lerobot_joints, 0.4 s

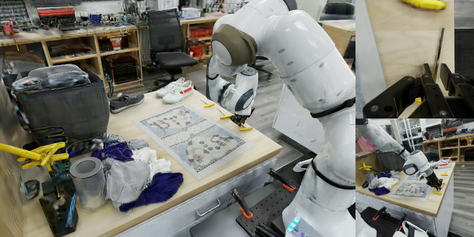R joints -150 -44 139 -128 75 170 109, 518 -239 20, 23 -30 -93, -7 -95 29, 20. Camera -142 538 657, 72 -44 -53, -52 -85 0
{"j1.pos": -150.1, "j2.pos": -44.4, "j3.pos": 138.9, "j4.pos": -127.9, "j5.pos": 74.8, "j6.pos": 170.4, "j7.pos": 108.6, "grip.pos": 23}

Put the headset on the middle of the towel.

{"j1.pos": -146.2, "j2.pos": -41.4, "j3.pos": 135.3, "j4.pos": -131.0, "j5.pos": 71.5, "j6.pos": 169.2, "j7.pos": 111.4, "grip.pos": 23}
